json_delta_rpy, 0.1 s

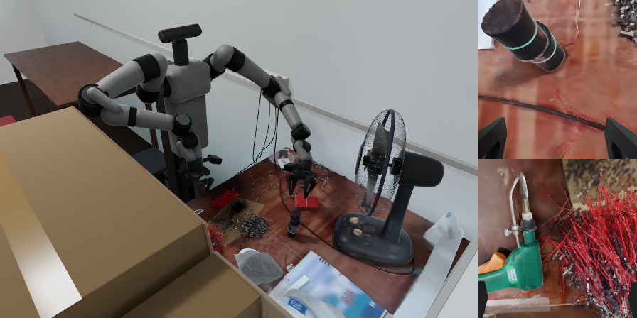R 313 -192 179, 4 -2 -100, 100 -1 4, 89. L 543 119 121, 31 -59 -75, -95 -12 -30, 64. Camera 1103 -692 942, -61 55 -56, 67 74 0

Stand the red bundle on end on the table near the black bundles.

{"left": {"position": {"x": -1.8, "y": 3.1, "z": 0.0}, "rotation": {"roll": 3.2, "pitch": -0.3, "yaw": -2.2}, "grip": 0.72}}
